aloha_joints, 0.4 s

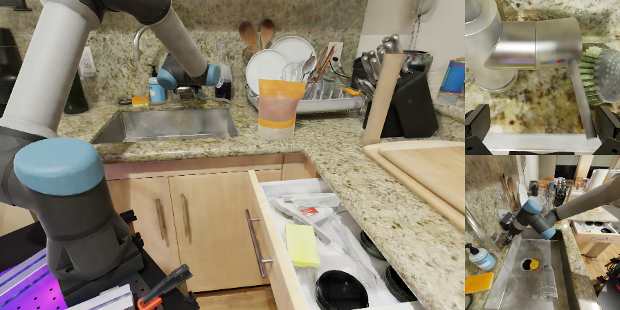R joints -151 -51 89 -165 -74 -20, 604 560 66, 37 52 -77, 81 -58 -1, 85. Camera -35 -465 358, 60 65 -47, 74 -67 0
[-2.643, -0.890, 1.558, -2.885, -1.286, -0.353, 1.00]

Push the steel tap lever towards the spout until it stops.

[-2.620, -0.887, 1.563, -2.899, -1.303, -0.333, 1.00]
